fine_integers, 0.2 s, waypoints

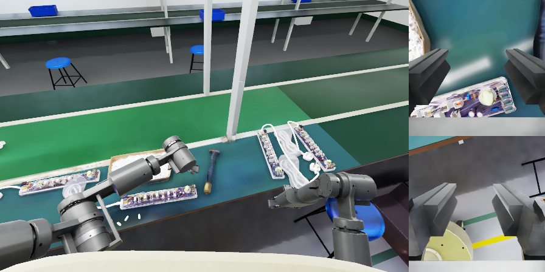R 479 -299 102, 31 0 -95, 0 -100 0, 38. L 648 89 85, 37 -3 -93, -11 -99 0, 59. Base. Camera 117 -1 833, 71 0 -70, 2 -100 1
47931,-29864,10167,-31013,-44,-4952,3822,64814,8875,8535,30660,-1630,5879,5860,0,0,0

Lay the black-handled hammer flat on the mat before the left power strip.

47923,-29852,10169,-31005,-44,-4947,3776,64815,8881,8531,30670,-1610,5883,5870,958,-403,-77
